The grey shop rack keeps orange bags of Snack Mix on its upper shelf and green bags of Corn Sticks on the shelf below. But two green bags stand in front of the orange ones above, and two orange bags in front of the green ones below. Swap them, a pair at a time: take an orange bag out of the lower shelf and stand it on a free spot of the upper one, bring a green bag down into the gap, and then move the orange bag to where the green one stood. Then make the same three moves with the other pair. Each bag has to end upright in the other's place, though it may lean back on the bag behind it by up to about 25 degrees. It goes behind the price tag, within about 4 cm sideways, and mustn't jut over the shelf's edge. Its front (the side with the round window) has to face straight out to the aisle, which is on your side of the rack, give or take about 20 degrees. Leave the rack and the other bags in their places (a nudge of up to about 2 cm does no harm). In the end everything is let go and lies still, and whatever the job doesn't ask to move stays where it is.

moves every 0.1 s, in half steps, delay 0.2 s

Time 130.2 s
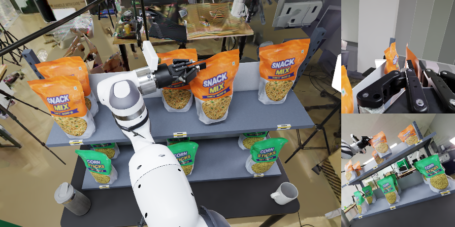C550 R523603391595493529528487405013e500619260

R581506501498502501490
R589506501498504501490
R575506501
R579506502498504501490
R580504505498506501490
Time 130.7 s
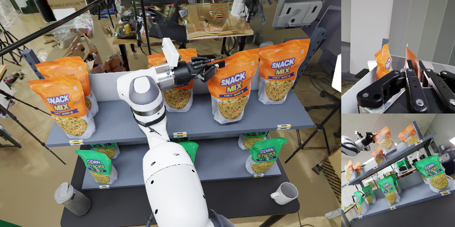C550 R539602391597493524523486404013e502619259

R588504507498506501490
R572502509
R575502514498506499490
R576504518498508499490
R586504521498508499490
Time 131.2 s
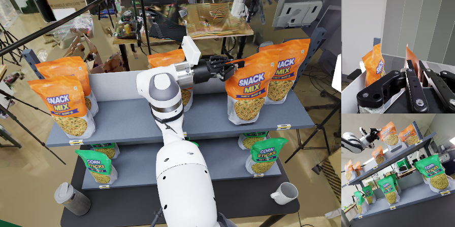C550 R555603391598493519518485403013e504619260

R569504520498506499490
R573504522500506500490
R577506523500506500490
R576508525499506502490
R586512526501508502490
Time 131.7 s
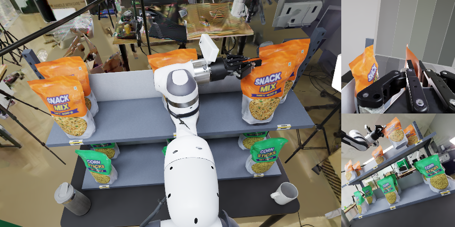C550 R569603392599492514513484402013e503620264

R590516529501508504490
R581518528503506505490
R583518531503506505490
R585518531505506506490
R579518530505506506490
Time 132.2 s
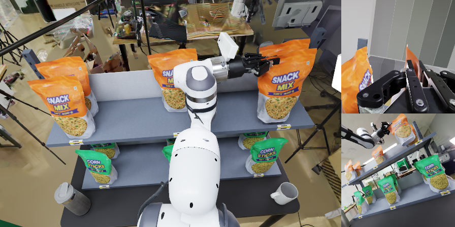C550 R585604395599491510508482402013e502621270

R583516531505506504490
R580516532507504504490
R576514531507504504490
R555510525507504504490
R532516520508502502490
